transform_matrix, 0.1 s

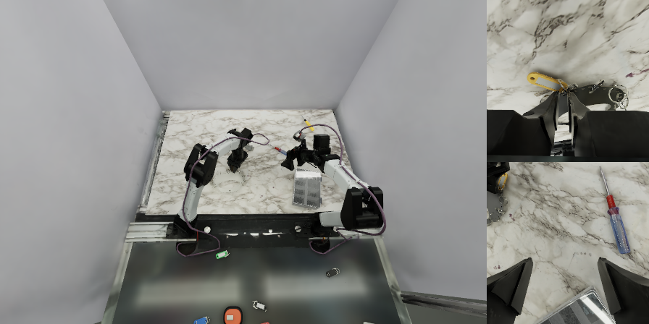R 322 -187 120, 51 64 -57, 67 -71 -20, 84. L 318 92 19, -1 0 -100, -57 -82 1, 10. Camera -169 50 952, 50 -1 -87, -1 -100 0
right matrix: 0.533 0.674 0.511 0.322 0.282 -0.711 0.644 -0.187 0.798 -0.199 -0.569 0.120; gripper: 0.084
left matrix: 0.818 -0.575 -0.010 0.318 -0.575 -0.818 -0.001 0.092 -0.008 0.007 -1.000 0.019; gripper: 0.010

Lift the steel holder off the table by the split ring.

right matrix: 0.532 0.675 0.511 0.322 0.282 -0.711 0.645 -0.187 0.798 -0.199 -0.568 0.120
left matrix: 0.813 -0.582 -0.009 0.319 -0.582 -0.813 -0.002 0.092 -0.006 0.007 -1.000 0.021; gripper: 0.009
